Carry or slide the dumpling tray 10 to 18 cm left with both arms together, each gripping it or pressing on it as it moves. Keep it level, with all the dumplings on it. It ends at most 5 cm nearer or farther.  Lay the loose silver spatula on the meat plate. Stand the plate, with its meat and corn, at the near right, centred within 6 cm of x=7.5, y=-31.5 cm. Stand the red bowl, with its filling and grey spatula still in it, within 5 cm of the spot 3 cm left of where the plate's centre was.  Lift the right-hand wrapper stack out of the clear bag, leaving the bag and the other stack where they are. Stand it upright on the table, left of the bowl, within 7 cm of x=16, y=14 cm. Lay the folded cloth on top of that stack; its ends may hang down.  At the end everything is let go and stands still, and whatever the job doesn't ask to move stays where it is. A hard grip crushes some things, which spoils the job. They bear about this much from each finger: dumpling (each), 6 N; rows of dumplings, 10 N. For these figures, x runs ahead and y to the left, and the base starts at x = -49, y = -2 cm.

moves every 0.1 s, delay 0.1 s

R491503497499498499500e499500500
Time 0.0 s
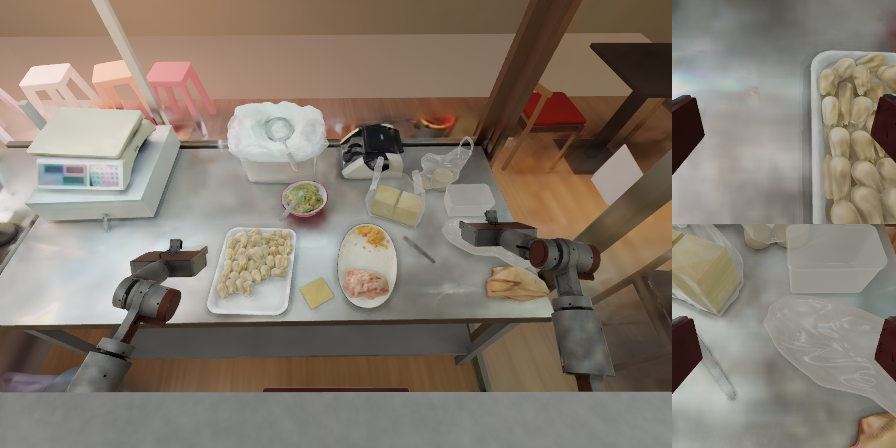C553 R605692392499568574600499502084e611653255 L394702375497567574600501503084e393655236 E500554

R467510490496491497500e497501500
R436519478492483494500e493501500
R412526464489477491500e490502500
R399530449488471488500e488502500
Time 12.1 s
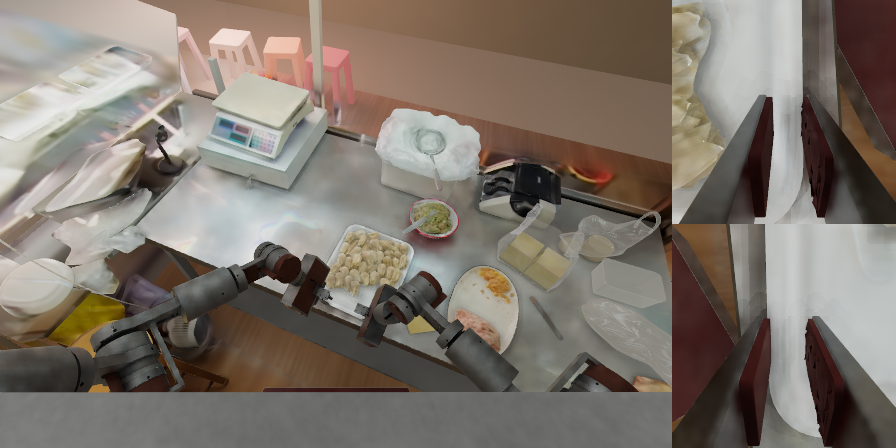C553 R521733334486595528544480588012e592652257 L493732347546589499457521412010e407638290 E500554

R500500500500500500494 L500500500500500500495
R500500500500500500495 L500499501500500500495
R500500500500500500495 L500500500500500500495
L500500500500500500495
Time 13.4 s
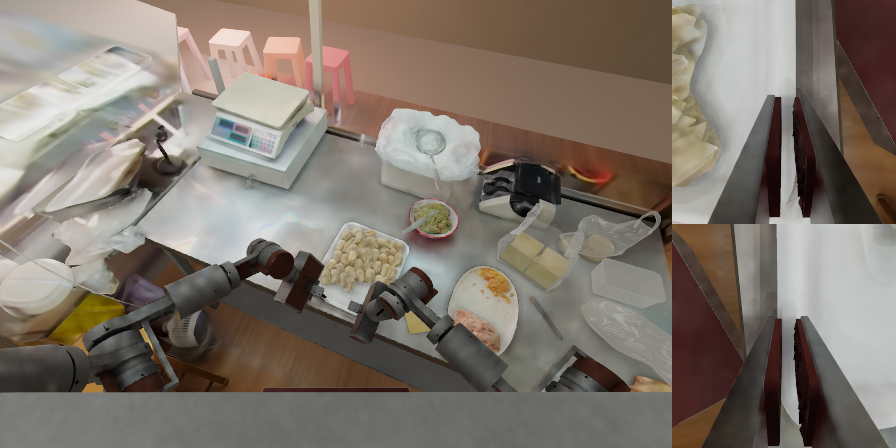C553 R516732336486595528544480588005e587650260 L488731350546589499457522412005e403638290 E500554

R488499505 L488500505
R486499506 L487500505
R489499505 L490500504
R489499505 L490500504500500500505
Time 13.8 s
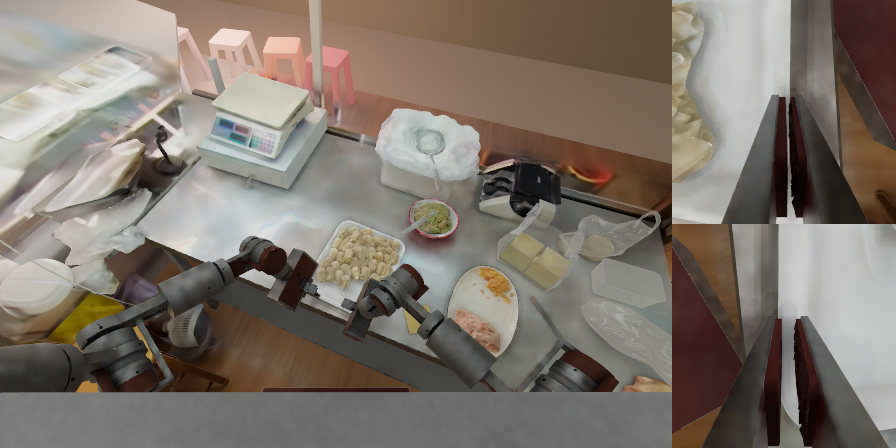C553 R512732338486595528544481588005e583649263 L483732351546589499457521412001e401637291 E500554

R487499505 L488500506e490496506
R500500500 L500500500
R500500500 L500500500
L498500501
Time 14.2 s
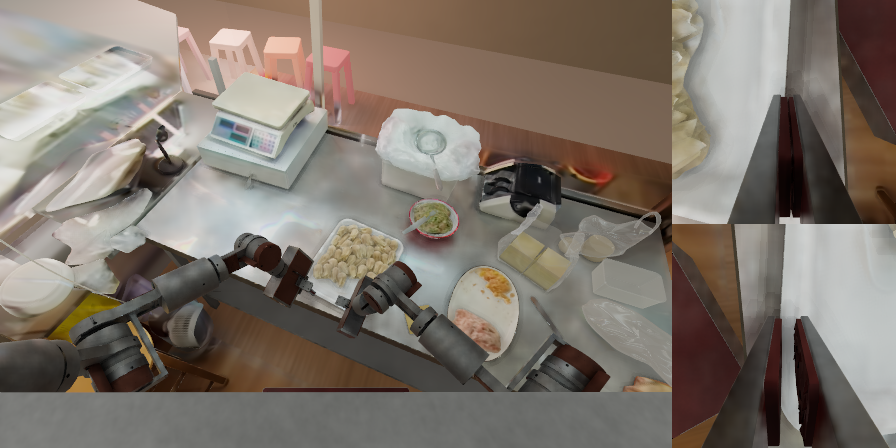C553 R510733339487595528543480588005e580648264 L481731353546589499457522412000e399636292 E500554

R497499501
hold
hold
R500500500500500500528 L500497501500500500532
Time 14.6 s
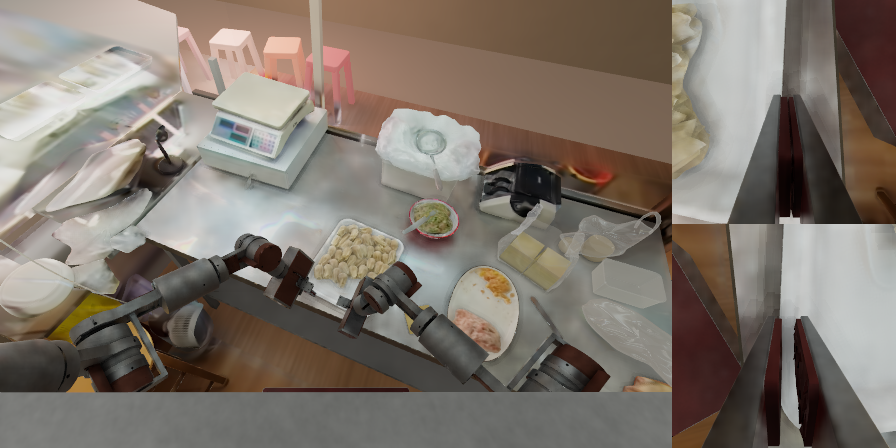C553 R509732339487595528544480588005e580648264 L481731353546589499457521412000e399636292 E500554

R500500500500500500528 L501494501500500500532
R500500500500500500513 L500496501500500500516
R501500500500501500500 L500500503500501500500
R502500500500502500500 L500503504500502500500
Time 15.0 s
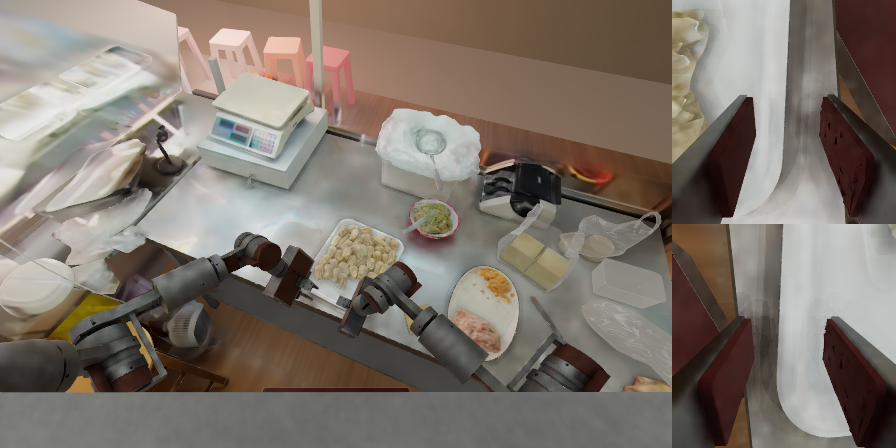C553 R509732339486595528544480588033e580648264 L481730353546589499456521413031e399636293 E500554

R503501500 L500503505500502500500
R502501500500502500500 L501501503
R502500501 L500500503499501500500
R502500500500502500500 L500501503499502500500
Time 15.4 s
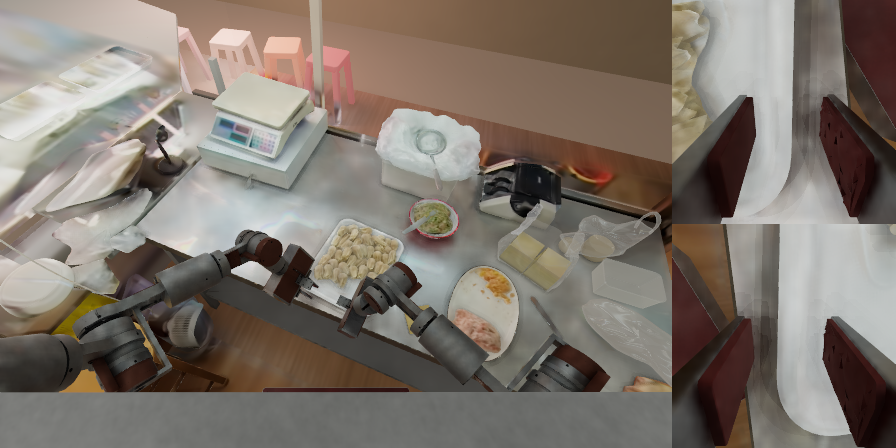C553 R510732339487595529546480587033e580648264 L481731355546589497454521414031e401634295 E500554

R502501500 L501501504
Re505500503 L501501503500501500500
R502500500501501500500e505500503 L500501502
R501501501 L501501501
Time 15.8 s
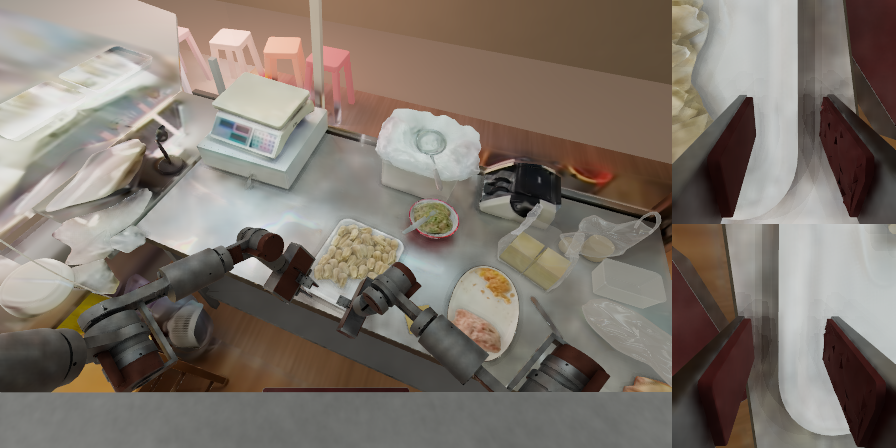C553 R510732339487595529547480586033e581648264 L481732356546589496452521415031e403633297 E500554

R501502501 L501502501
R500502501 L501502500
R500502501 L501502500
L502502500
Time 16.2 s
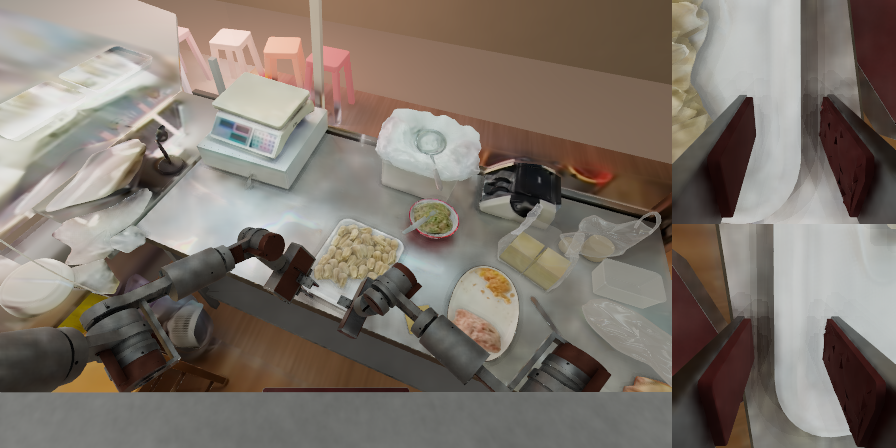C553 R510733340487595530548479585033e581649264 L481733356546589496452521415031e403632297 E500554

R500501500
R500502500 L501501500e499497504
R500502501 L501502500e499496504
hold
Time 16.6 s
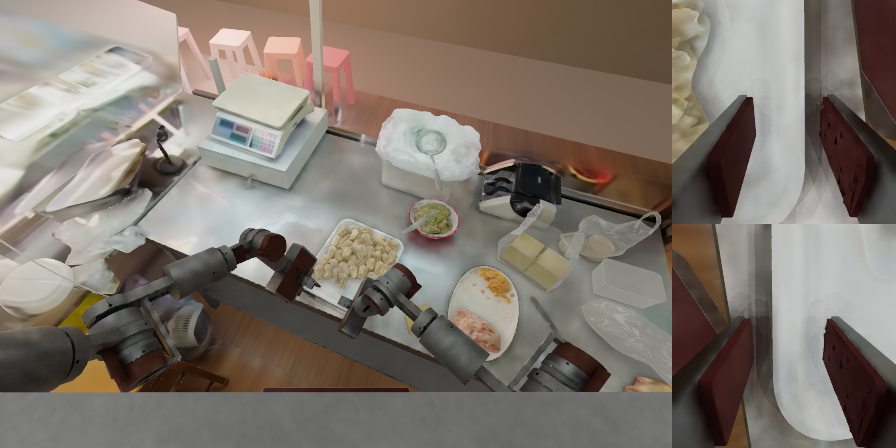C553 R510734340487595530548479585033e581648264 L482733356546589496452521415031e404632298 E500554

R500501501 L501502500
R500502501 L501502500
Re503499505
R500501500500500500495e503499505 L500500500500501500495
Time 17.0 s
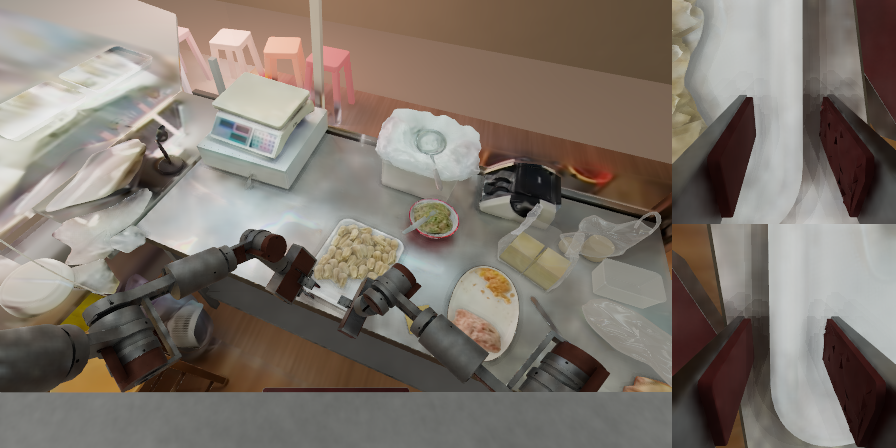C553 R510734340487595530548479585033e581648265 L482734356546589496453521414031e404631299 E500554

R501500501500500500495 L500500500500501500495
R501500500500501500490 L500500500500500500490
R501500500500501500490 L500500500500500500490
R500500500500500500490 L500500500500500500490
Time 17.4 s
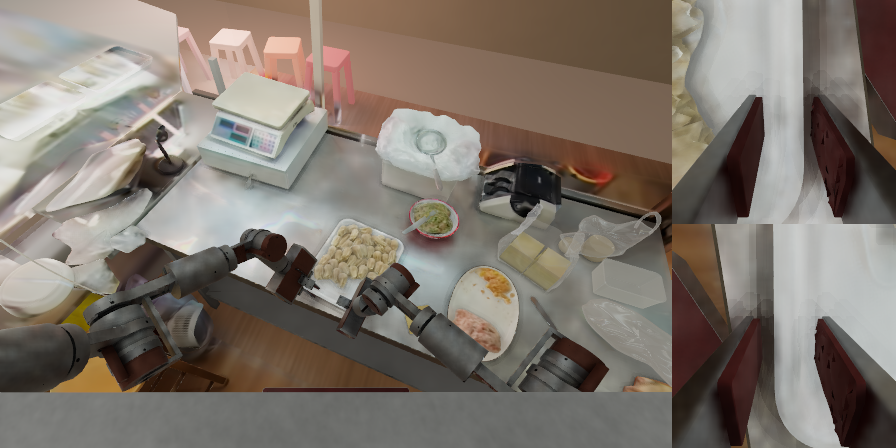C553 R509734340487594530548479585021e581648266 L482734356546589496452521415019e405631299 E500554

R500500500500500500490 L500500500500500500490
R500500500500500500492 L500500500500500500492
R500500500500500500493 L500500500500500500494
R500500500500500500495 L500500500500500500495
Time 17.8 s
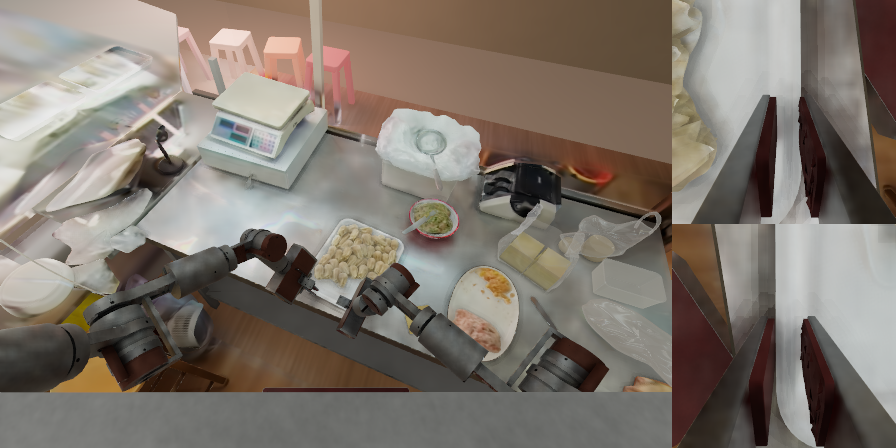C553 R509734340487594530548479585009e581648266 L482734356546589496452521415009e405631299 E500554

R500500500500500500495 L500500500500500500495
R500499500500500500495 L500500500500500500495
R500499500500500500495 L501500500500500500505
R500500500500500500505
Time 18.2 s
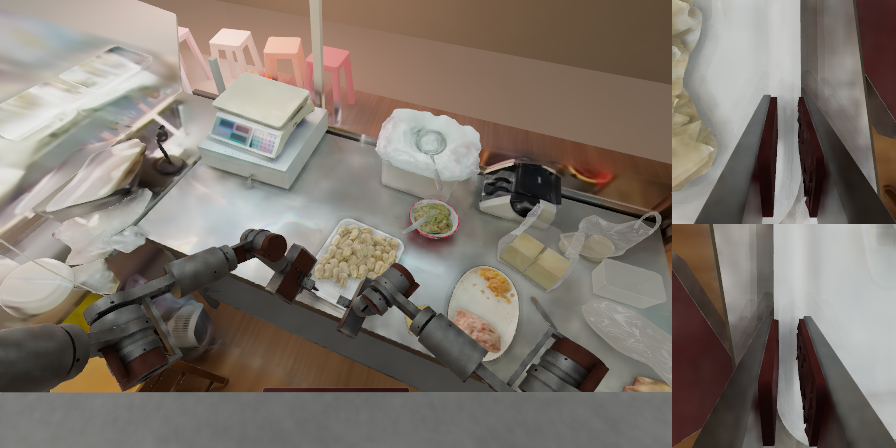C553 R509734340487594530548479585008e581648266 L482734356546589496452521415009e405631299 E500554

hold
hold
hold
R498498501 L498498501
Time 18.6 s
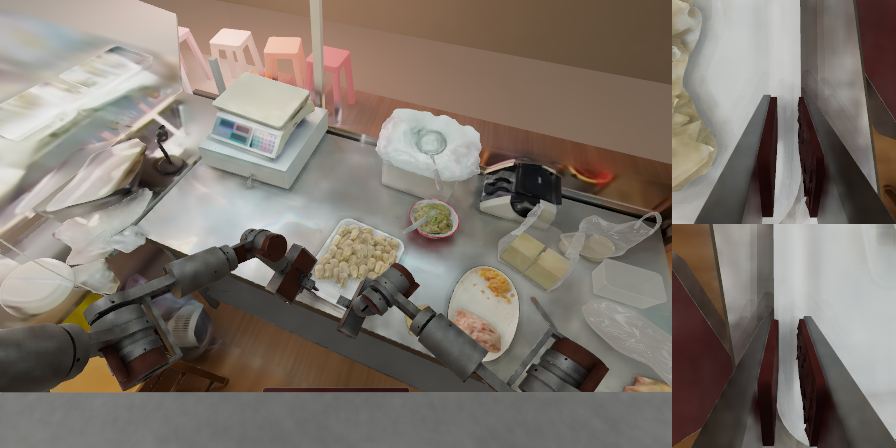C553 R509734340487594530548479585008e581648266 L482734356546589496452521415009e404631299 E500554

R497496501 L496495502
R492497503 L492497503
R488499505 L487500504
R486499506 L486500505
R491499504 L491499504
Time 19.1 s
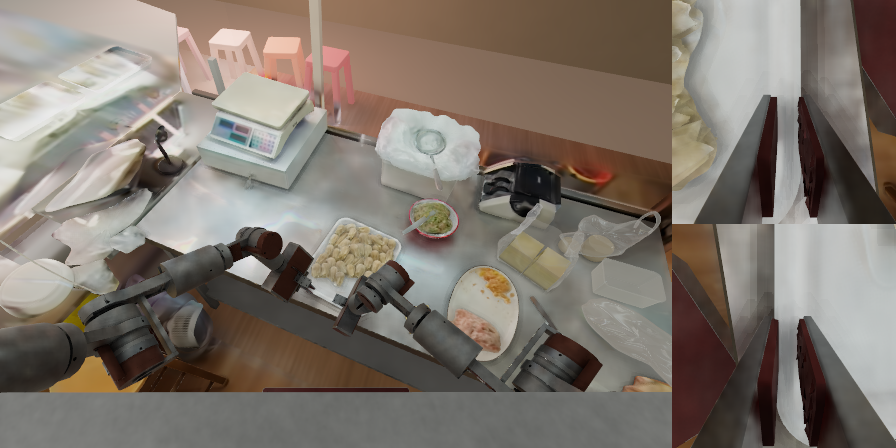C553 R505734342487595530548480585008e578647268 L478733358546589496452521415009e402631299 E500554

R491500504 L491500504
R488500505 L488500504
R487499506 L486499505
R490499504e494494510 L490500504
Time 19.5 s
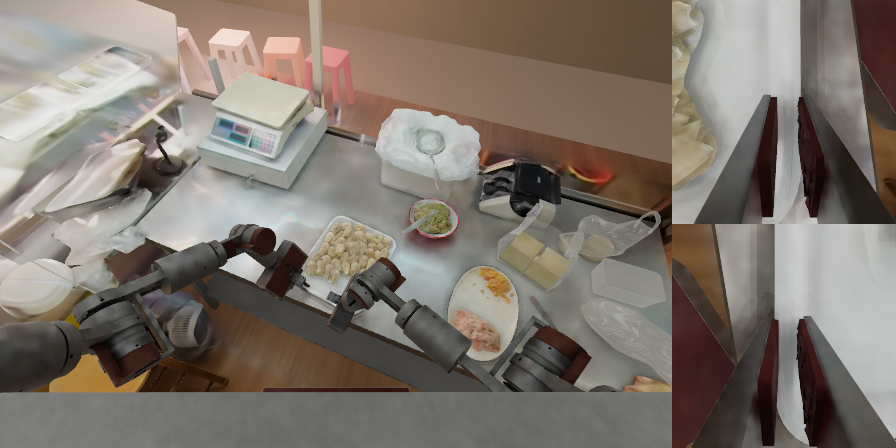C553 R501734344487595530548480585008e573645271 L474733359546589496452521415009e400630300 E500554

R490499504e494494511 L490500504
R489499506 L488500505
R487499506 L486500505
R490499504 L490500504
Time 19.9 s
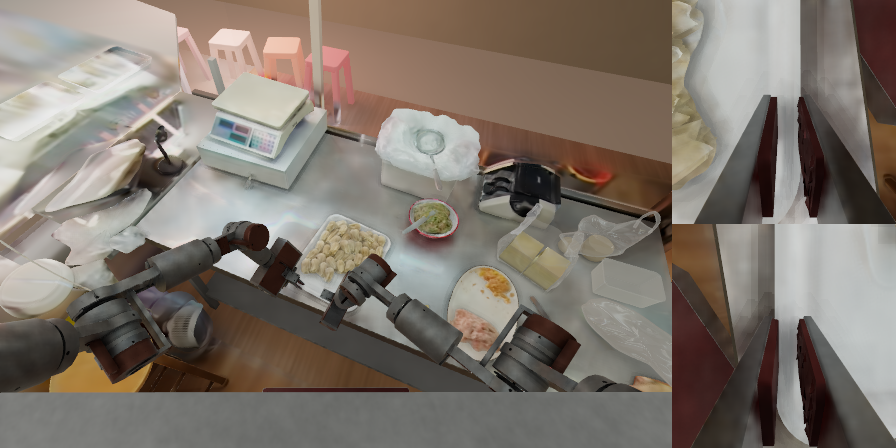C553 R496734346487595530548480585008e569642274 L469733361546589496451521415009e398629301 E500554

R490499504 L490499504
R488500505 L488499504
R486500505 L486500505
R490499503 L491500504
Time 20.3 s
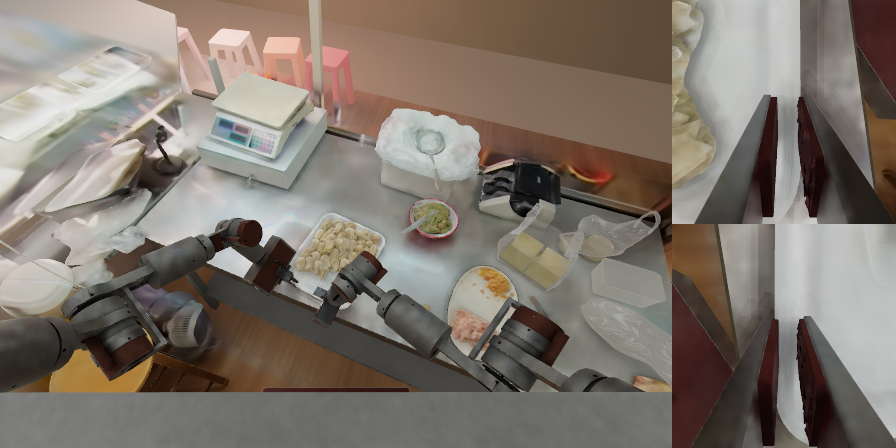C553 R492734347487595530548480585008e564639276 L465733363546589496451521415009e396629301 E500554

R494500503 L495501503
R495502503 L495502502
R497501502500500500527 L496501501500500500525
R499499500500500500527e502498505 L499500500500500500525
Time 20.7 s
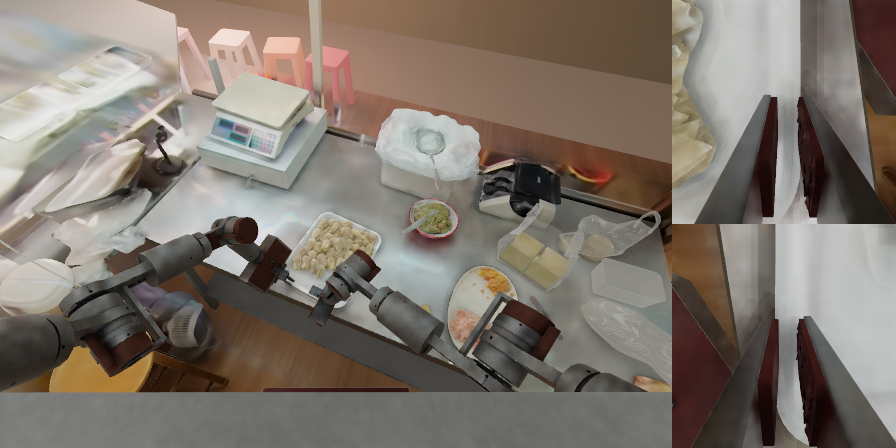C553 R490734348487595530548480585022e561637277 L462734364546589496452521415022e396628302 E500554

R500499500500500500513e503499504 L500500500500500500512
hold
hold
hold
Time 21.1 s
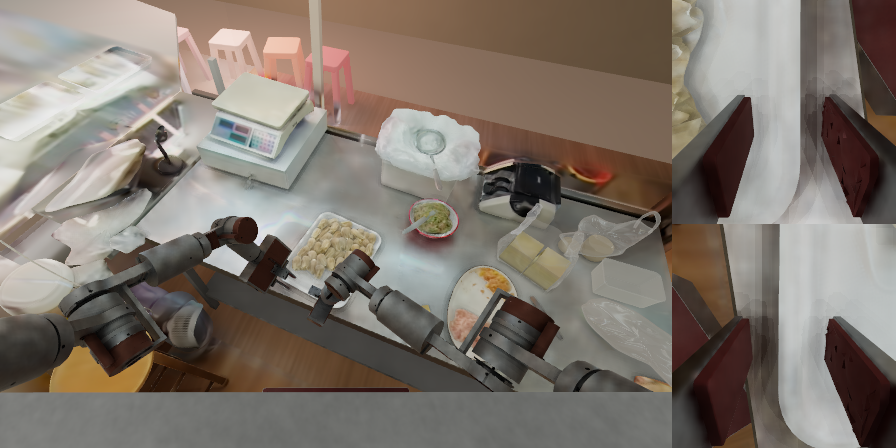C553 R489734348487595530548480585034e562637278 L462734364546589496452521415033e395628302 E500554

R501490496 L497494500
R503479493 L494488501
R514472492498504500500 L489481501
R523467493497507500500 L486477500
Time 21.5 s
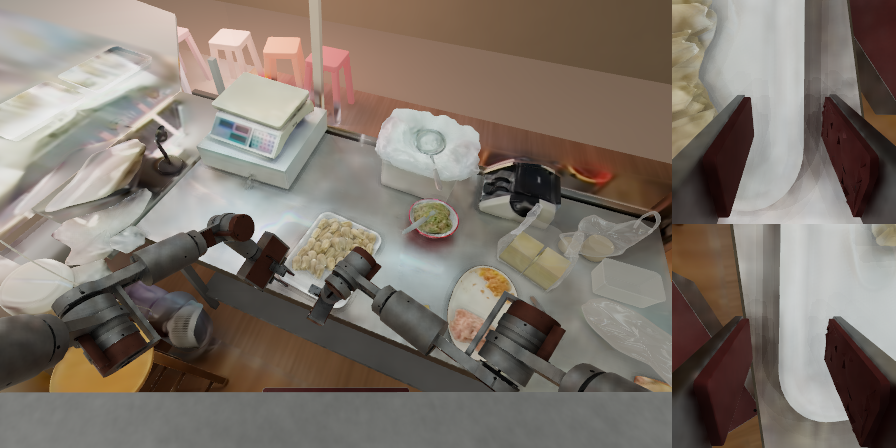C553 R491726346487595529550481585034e567639277 L460728365546588496452521415033e390628301 E500554

R532469496496510500500 L484476501
R538473497495513500500 L485476501
R526485498496509500500 L490485500
R511494500498503500500e510499506 L495494500
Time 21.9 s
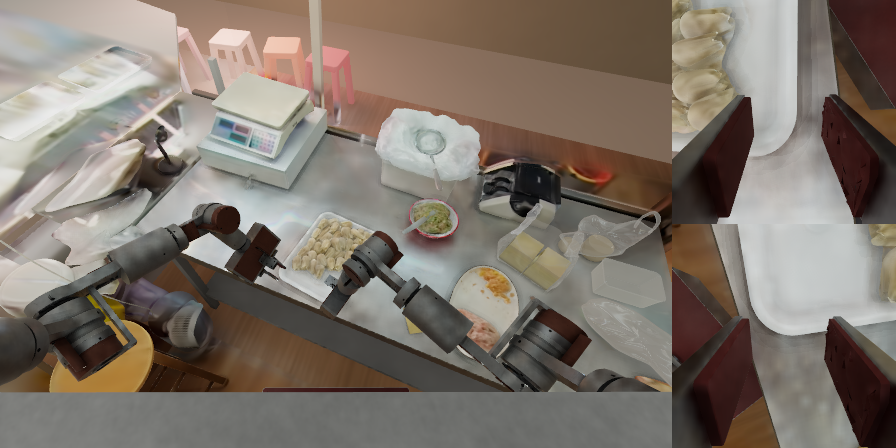C553 R504715345491596525562485577034e575642277 L455719366546589496452522415033e382628300 E500554

R504497500e507498507 L499497500
R503497501500501500500 L499498500
R504498500 L499498500
R503498500500501500500 L499498500
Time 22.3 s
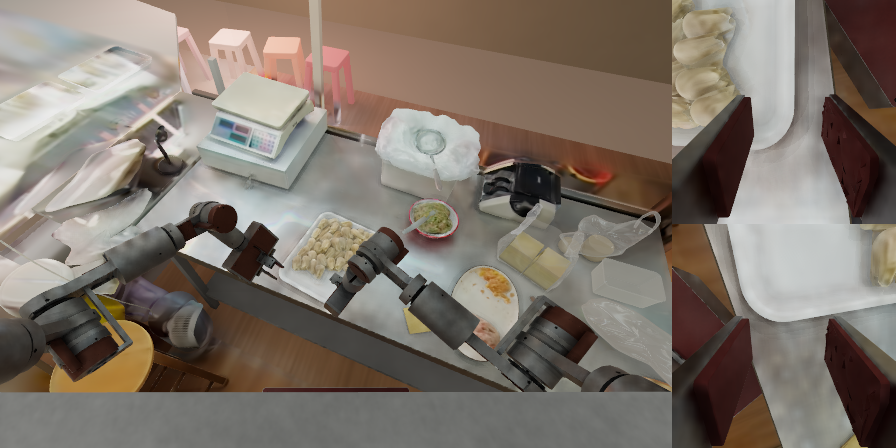C553 R505714344492597525563486577034e578642278 L454719365546589496452521415033e381628300 E500554

R503498500
R502498499499501500500 L499499500
R502499499 L499499500
R502499500 L499499500
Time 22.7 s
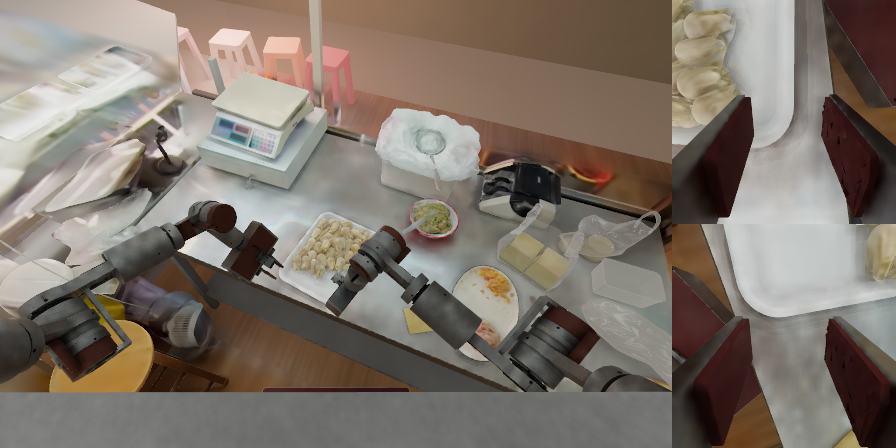C553 R506713344492597524564486576034e579642278 L454718365546589496452521415033e381628300 E500554

R502498500500501500500e504498505 L499499500
R502498500e504498506 L499499500
R503499501 L499498499
R502499500499501500500
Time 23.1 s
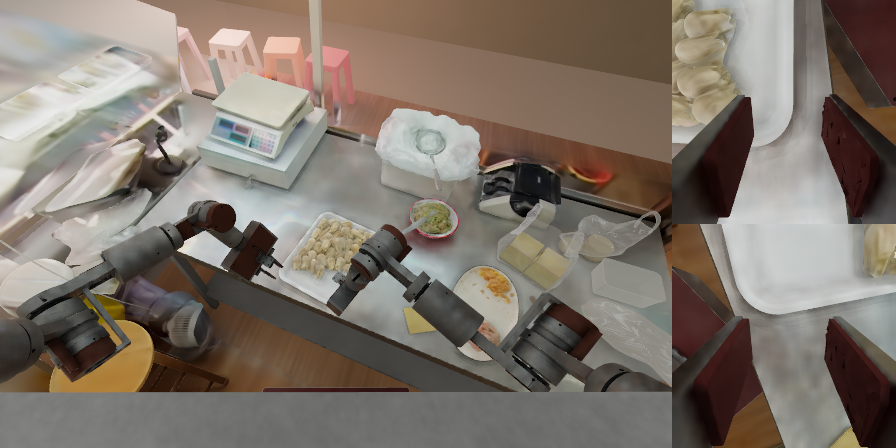C553 R507713344492597524564487575034e580642279 L454718365546589496452521415033e380628300 E500554

R502499500 L499499500
R502498500
R502498499 L500499500
R502499499500501500500 L500498500
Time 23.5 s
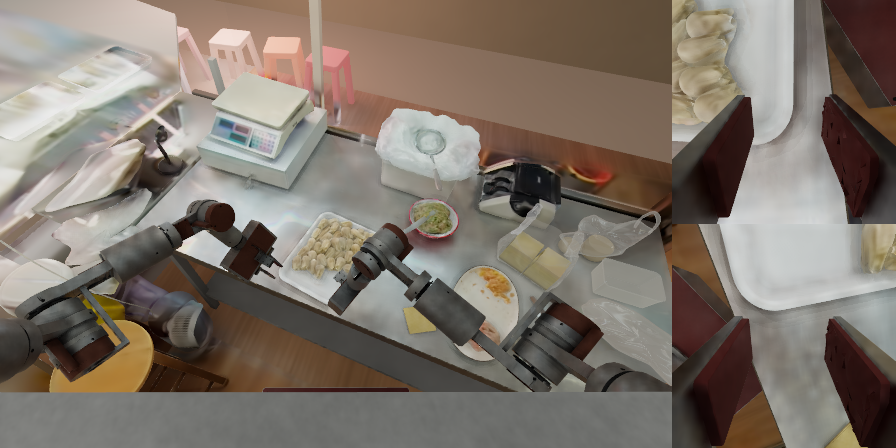C553 R508712344492597524565487575034e580642279 L454717365546589496452521415033e380627300 E500554

hold
hold
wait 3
R504500502499501500500e500500500
R515502506498503500500e504501499
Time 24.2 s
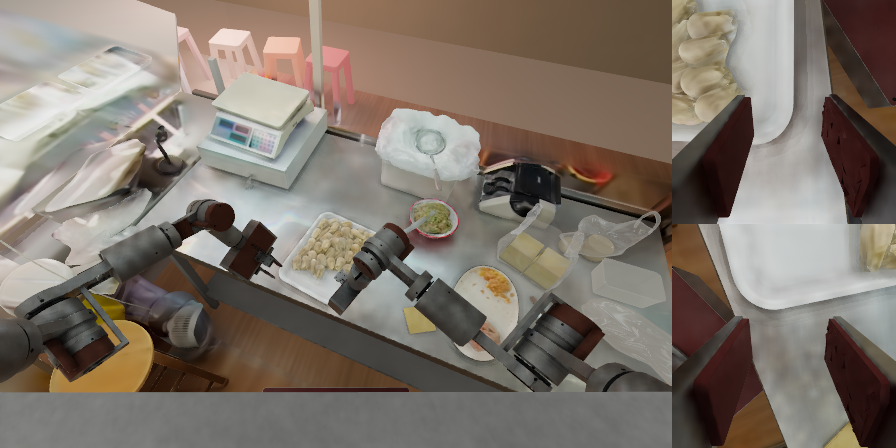C553 R508712344492597523566488574034e581642279 L453717365546589496452521415033e380627300 E500554

R530505511497505500500e511503497
R546509514496507500500e516505495
R561512517495509500500e521506493
R576514517494511499500e525506491
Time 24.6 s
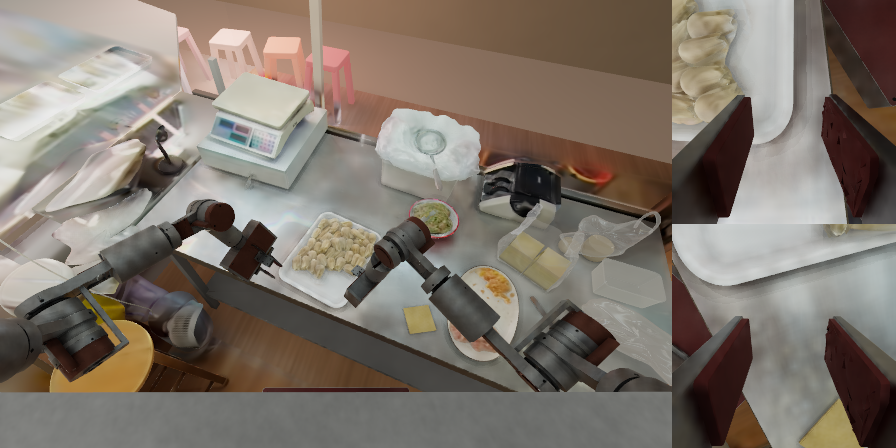C553 R523714349493598519571491569034e586644277 L453717365546589496452521415033e380627300 E500554

R589515515493512499500e529505490
R599515511493513500500e532505488
R609514505493514500500e535504486
R616512498494514500500e537503485
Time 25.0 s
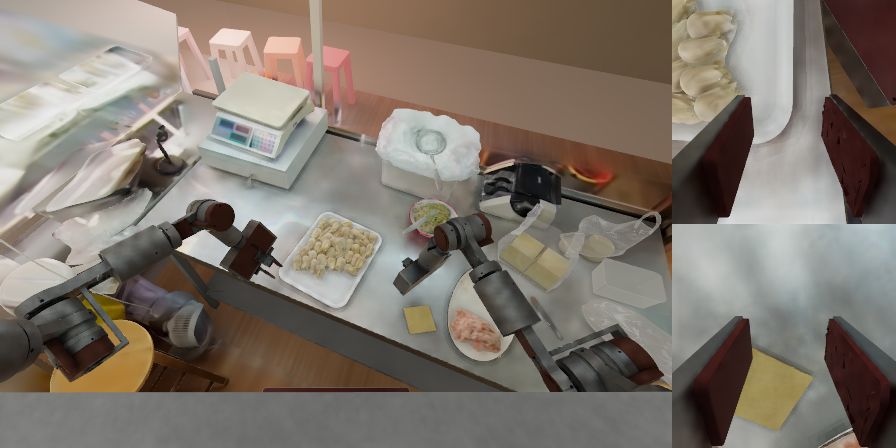C553 R567721355497600509584498555034e600646272 L453717365546589496452521415033e380627300 E500554

R618509492495514500500e539501485
R618506485495514499500e539499485
R614502480496513499500e537497486
R606498476497512500500e535496486
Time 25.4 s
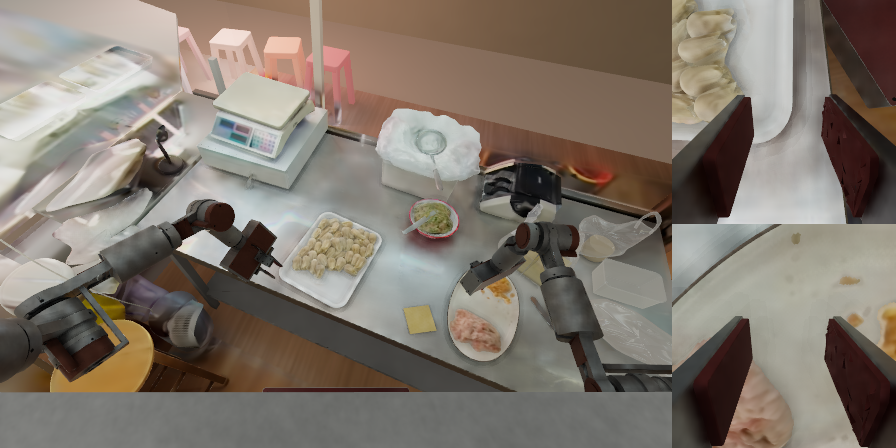C553 R609723351498600504592500540034e613646267 L453717365546589496452521415033e380627300 E500554

R596495474497510500500e532495487
R582493475498509499500e527495489
R566492478499508499500e522495489
R548493482500505499500e517496491
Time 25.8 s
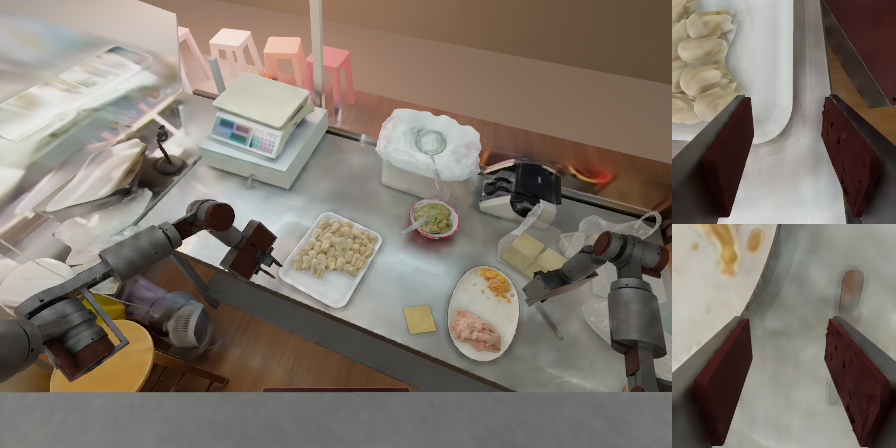C553 R651721340499600500597501526034e626644262 L454717365546589496452521415033e380627300 E500554

R528495489e510498494
R510499495e503499498
R502500499
hold
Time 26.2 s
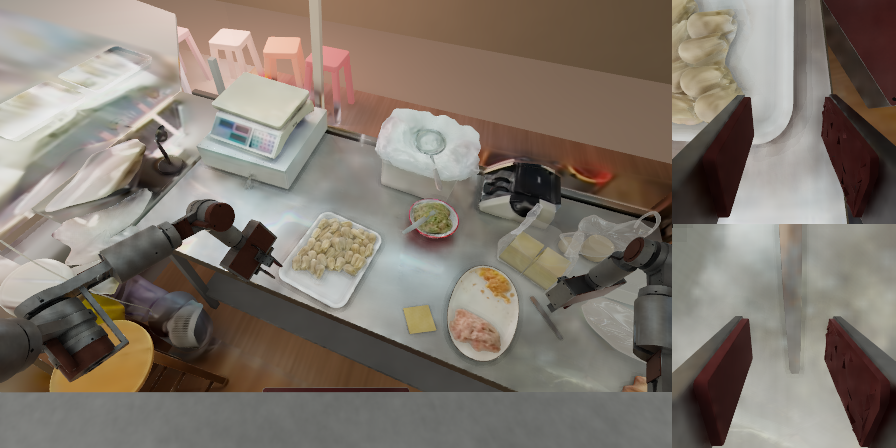C553 R658720337500600500597500524034e630643260 L453717365546589496452521415033e380627300 E500554

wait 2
R501510501e499499503
R503532503e498498507
R504548501500498501500e498498510
R502539499e498498508
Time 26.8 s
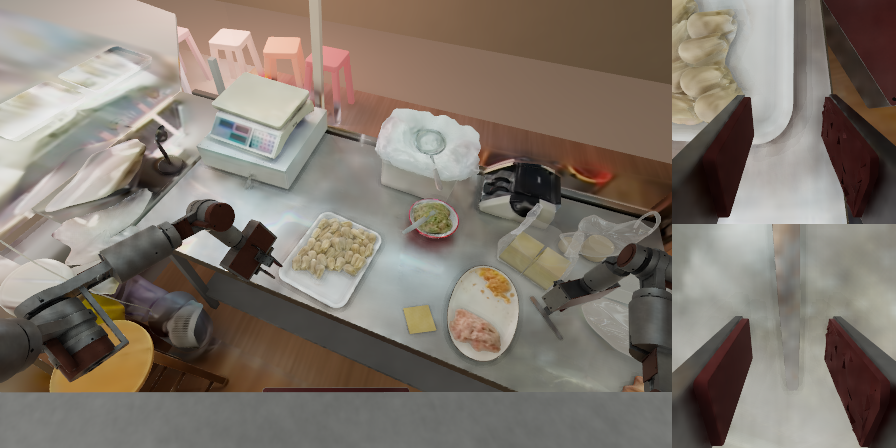C553 R659732337499600500597501525034e629643261 L453717365546589496452521415033e380627300 E500554

R500517500e499499504
R500503501
hold
hold
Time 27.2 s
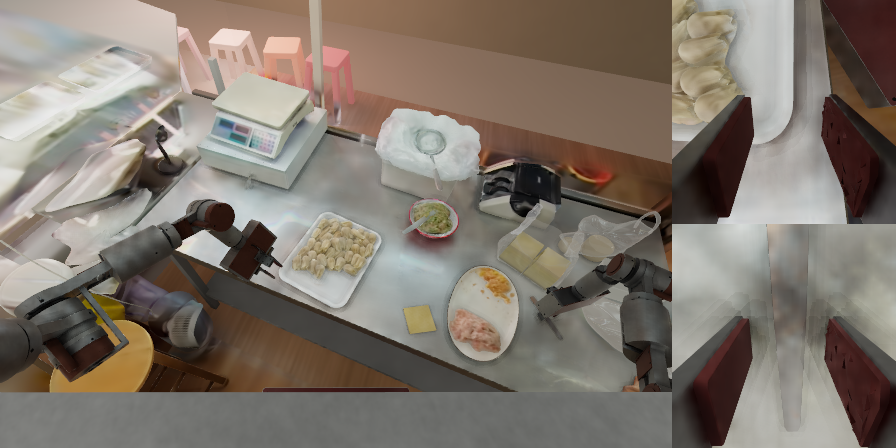C553 R659736337499600500597501525034e629643263 L453717365546589496452521415033e380627300 E500554

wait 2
R501501500
R500502500
R500502500
R500502500
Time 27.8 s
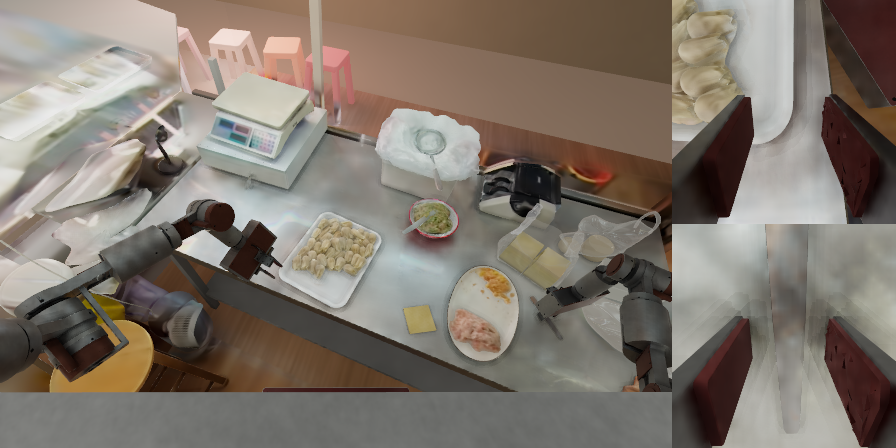C553 R659737337499600500597501525034e629643263 L453717365546589496452521415033e380627300 E500554

hold
R500502500
R500502500
R501502500
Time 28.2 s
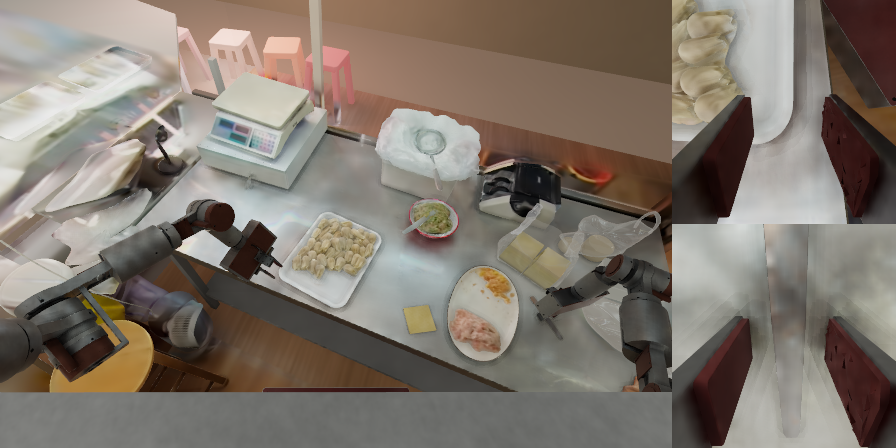C553 R659737337499600500597501525034e629643263 L453717365546589496452521415033e380627300 E500554

R501502501500500499500
hold
R500501500
R500502500
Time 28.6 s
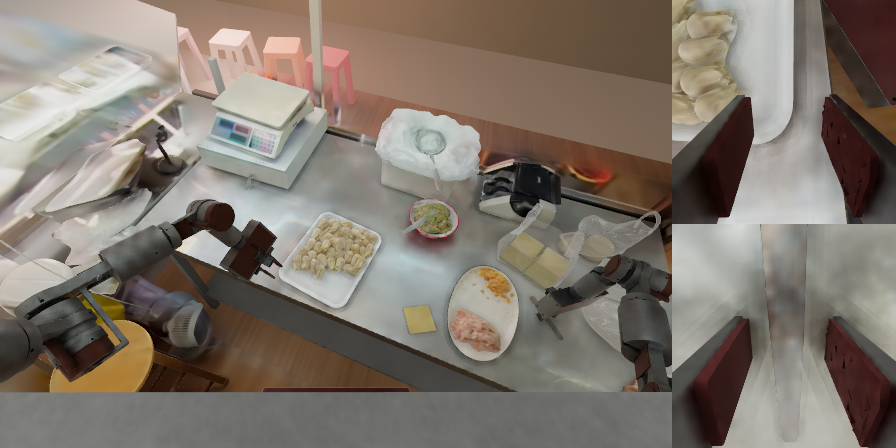C553 R659738337500600500597500525034e629643263 L453717365546589496452521415033e380627300 E500554

R500502500
R500500500
hold
R500499500
R500499499
hold
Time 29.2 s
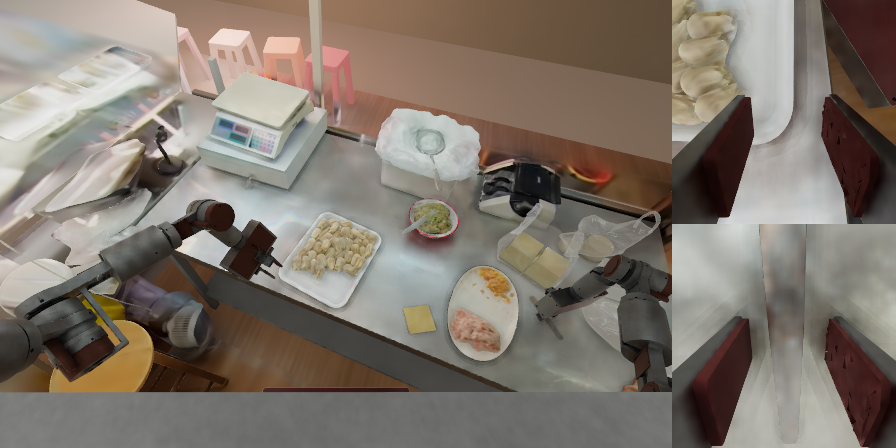C553 R659738337500600500597500525035e629643263 L453717365546589496452521415033e380627300 E500554

hold
hold
R500499500500500500494
R500499500500500500494
R500500500500500500488
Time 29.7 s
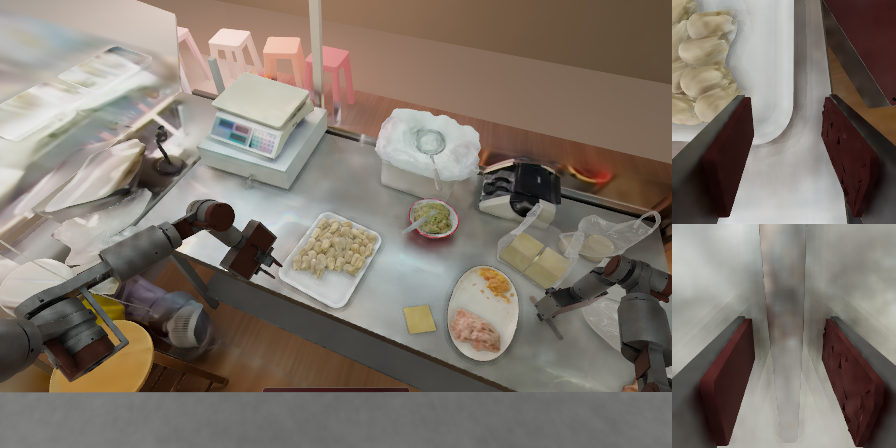C553 R659738337500600500597500525030e629643263 L453717365546589496452521415033e380627300 E500554

R500500500500500500488
R500500500500500500488
R500500500500500500489
R500500500500500500491
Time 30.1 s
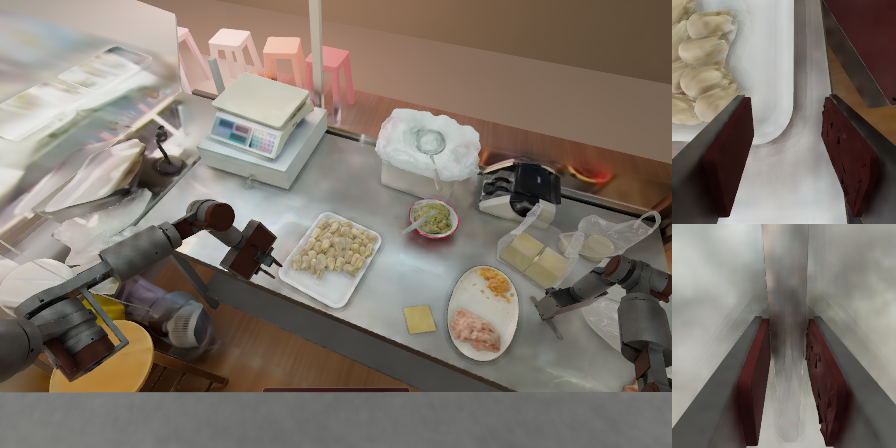C553 R659738337500600500597500525016e629643263 L453717365546589496452521415033e380627300 E500554

R500500500500500500492
R500499500500500500495
R500500500500500500495
R500489500500500500504
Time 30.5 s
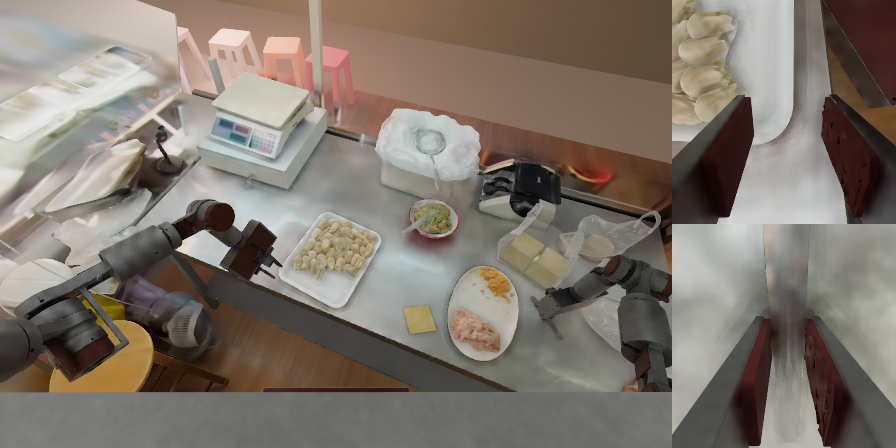C553 R659738337500600500597500525015e629643263 L453717365546589496452521415033e380627300 E500554

R500477500
R493467502
R485462503
R482470505500499500500
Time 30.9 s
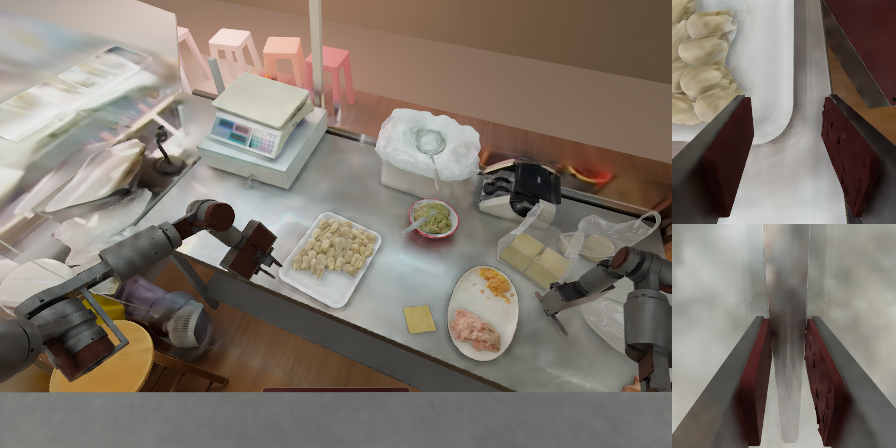C553 R657725337500600500597500525015e628644261 L453717365546589496452521415033e380627300 E500554

R481479505
R488490503
R497497501
hold
